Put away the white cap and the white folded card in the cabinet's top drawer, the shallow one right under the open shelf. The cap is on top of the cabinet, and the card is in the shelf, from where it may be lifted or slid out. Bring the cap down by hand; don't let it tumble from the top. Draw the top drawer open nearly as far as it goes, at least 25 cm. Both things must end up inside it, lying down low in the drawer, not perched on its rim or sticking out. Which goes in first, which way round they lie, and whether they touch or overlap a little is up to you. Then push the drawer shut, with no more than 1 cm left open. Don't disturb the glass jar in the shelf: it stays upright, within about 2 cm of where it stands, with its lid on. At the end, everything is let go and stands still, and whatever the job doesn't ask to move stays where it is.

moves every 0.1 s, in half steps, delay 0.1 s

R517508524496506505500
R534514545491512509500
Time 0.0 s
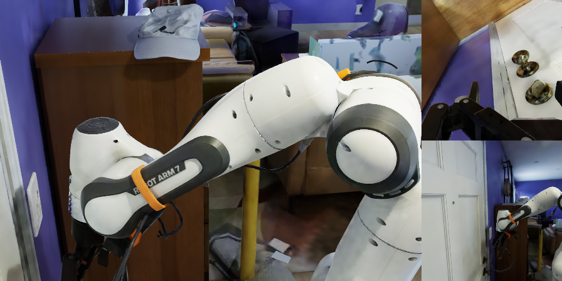C526 R439677452485599505461499408088e553572407

R549520568486516515500
R543516558489512515500
R548512558488512516495
R549510555487514518495
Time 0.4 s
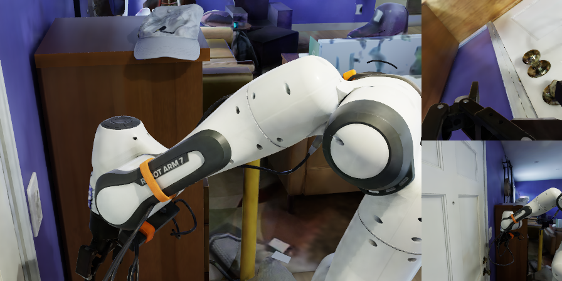C526 R445681461482598501453492412087e554572408

R555510562486516520500
R545506550490512517500
R548508552490512517500
R546508553489514519500
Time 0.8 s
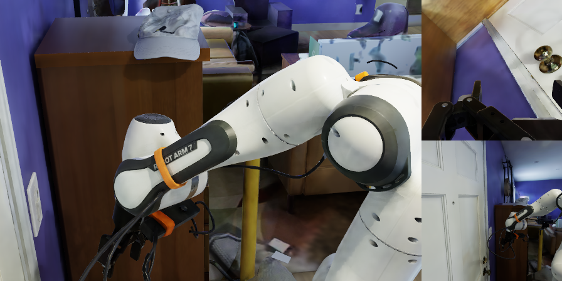C526 R452684470475597496447483417082e556573410

R552512563486516520500
R542508551490512517500
R545510555490512517495
R543512558490514517495
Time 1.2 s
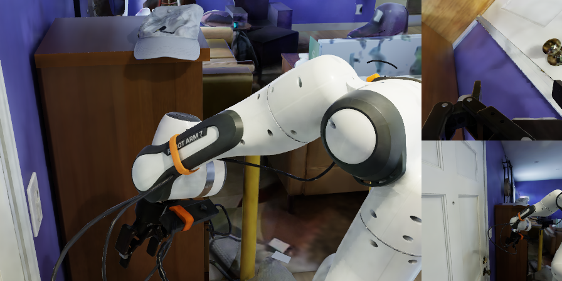C526 R459686478468594492442474423082e558573412

R549516568489516519500
R539516557493512514500
R540518561491512514500
R540520566490514515500
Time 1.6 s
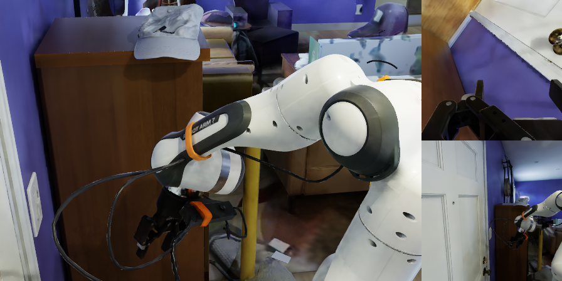C526 R466688487460591489438464430077e559573414

R543522576488516516500
R533516565489512513500
R533516565489510513495
R532514568488510512495
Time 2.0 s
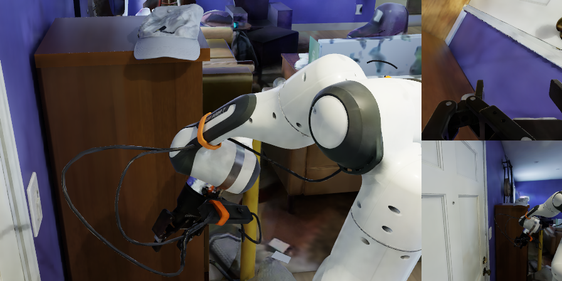C526 R474692495452587488435456438077e557573417

R539518576487514514500
R531514566490510511500
R533518569490510511500
R534518572488510512500
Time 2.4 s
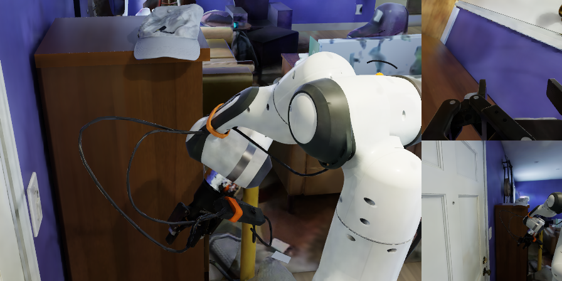C526 R480694504445582486434447447072e551574421

R543522582487514514500
R539520572491510509500
R542522578491510509495
R542522578490512511495
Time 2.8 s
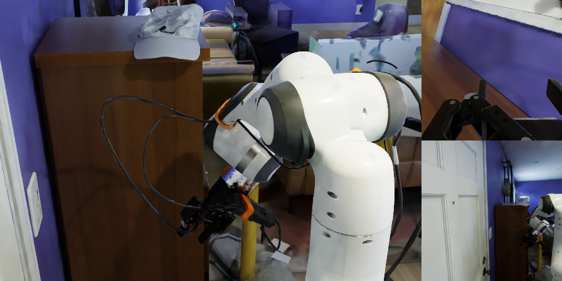C526 R485696511439578485434440455072e542575426

R547524587489514515500
R541522573491510509500
R543524576491512509500
R540524579489514513500
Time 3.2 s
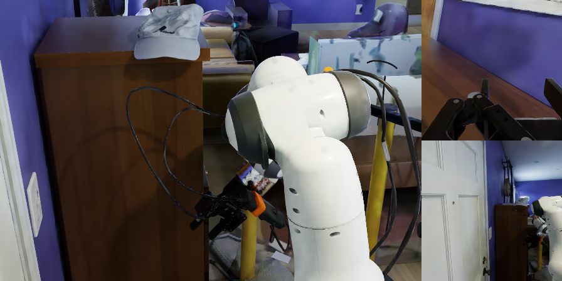C526 R492699522432572486435432465067e531580435

R542524589488516516500
R534522572491512514500
R537524575491512514494
R534522578492514516494
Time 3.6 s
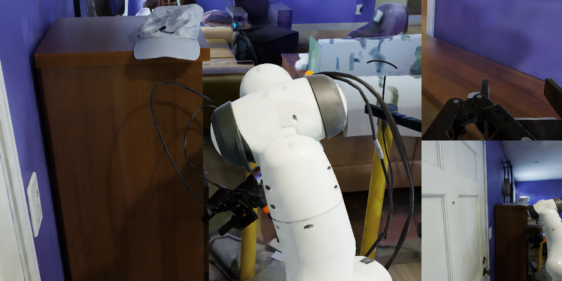C526 R498701531427567489437427475067e526586443

R537520589490518520500
R530516572492512516500
R531516575491516518500
R530514581490518520500
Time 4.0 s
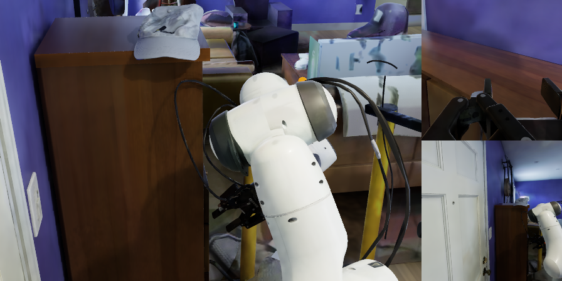C526 R504704540421561493440421483061e525593454

R529512587490522522500
R533512593489524523496
R535512599490528526500
R527508588491524524500
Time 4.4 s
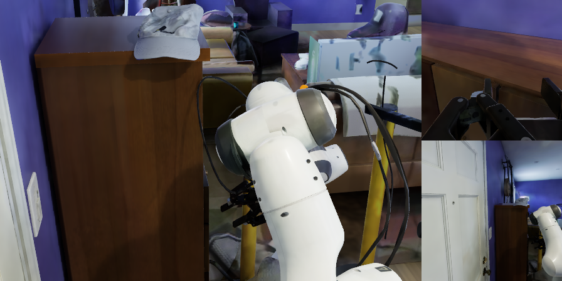C526 R510707552415552501448415493059e528601463

R523506591492528527500
R520502598493530528500
R513498579495524524500
R509494579497526525500
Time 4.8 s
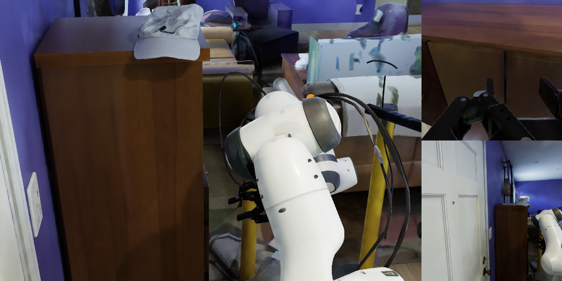C526 R515709564410542513457410502057e532608470

R504490584500532529500
R495484589503538530495
R491484589508542530495
R485484586509544528494
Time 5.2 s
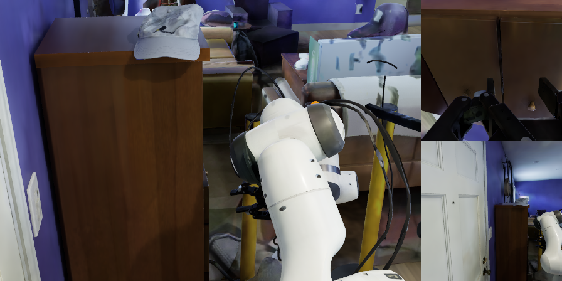C526 R515708576409530529471405506054e535612473

R483482581510544529500
R483482572511542528500
R489482561511538523500
R494484550511532519500
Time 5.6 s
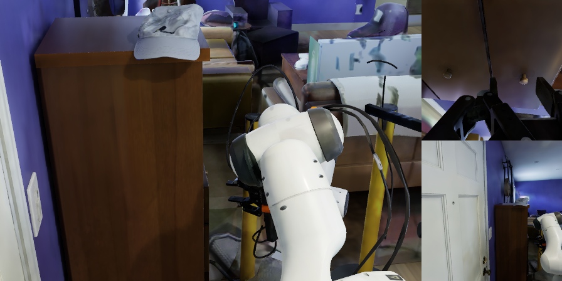C526 R512707586413517547484401507050e535614475

R501488534508522511500
R504488529509518509500
R505488527507518508500
R503488526507518508500
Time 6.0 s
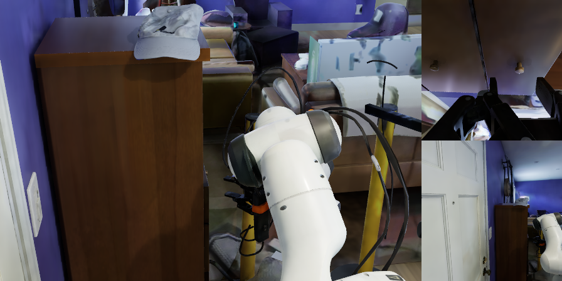C526 R510705593419508558493400505050e534615475

R502490523507516508500
R500492522507516508500
R500492522507516508500
R503494521506514505500
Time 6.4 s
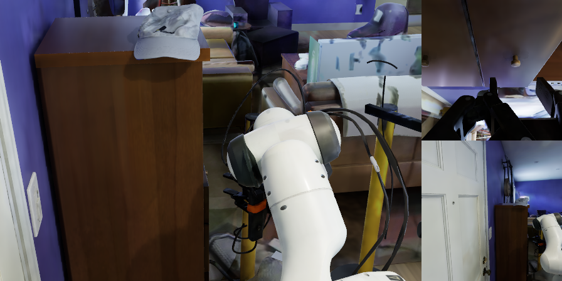C526 R510704595423504563497400503050e534615475

R504494515505510503500
R506494512504508502500
R506494510504506502500
R507494508504506500500
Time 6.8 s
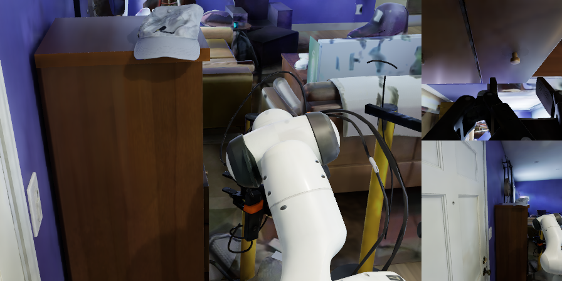C526 R509704597425501566500400502050e533616475

R505494507
R505494507
R505496504
R503494504
